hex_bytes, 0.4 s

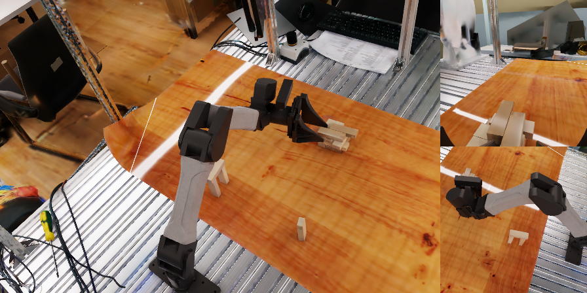R 107 944 835, 94 9 -34, -34 0 -94, 53. Camera 1002, -15 74 65, 98 19 0

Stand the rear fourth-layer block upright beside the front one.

7F47FF8058047F77FDD8F
